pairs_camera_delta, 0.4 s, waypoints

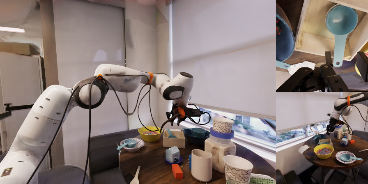R 236 202 858, -2 85 53, -100 2 -8, 36. Camera 407, -2 -100 -7

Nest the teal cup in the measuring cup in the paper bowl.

position x=-13 y=+35 z=+51 rotation rx=-0.5 ry=-0.6 rz=+0.0 grip=+1
